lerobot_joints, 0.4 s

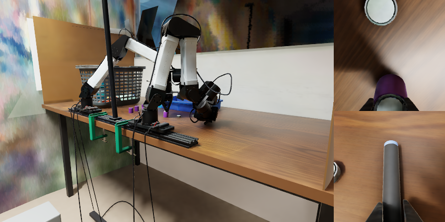R joints -31 106 19 46 -35 -25, 324 -336 13, 82 16 -55, 18 -98 -2, 14. L joints -55 130 104 -61 1 -1, 257 -114 46, 2 -3 -100, -82 -58 0, 20. Camera -519 -792 242, 74 64 -20, 66 -75 0
{"right_j1.pos": -31.3, "right_j2.pos": 106.5, "right_j3.pos": 18.6, "right_j4.pos": 45.8, "right_j5.pos": -34.5, "right_j6.pos": -24.5, "right_grip.pos": 14, "left_j1.pos": -54.8, "left_j2.pos": 130.4, "left_j3.pos": 103.6, "left_j4.pos": -61.2, "left_j5.pos": 0.5, "left_j6.pos": -0.7, "left_grip.pos": 21}

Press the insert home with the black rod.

{"right_j1.pos": -31.3, "right_j2.pos": 106.5, "right_j3.pos": 18.6, "right_j4.pos": 45.8, "right_j5.pos": -34.5, "right_j6.pos": -24.5, "right_grip.pos": 8, "left_j1.pos": -54.7, "left_j2.pos": 130.5, "left_j3.pos": 103.2, "left_j4.pos": -61.3, "left_j5.pos": 0.5, "left_j6.pos": -0.3, "left_grip.pos": 14}
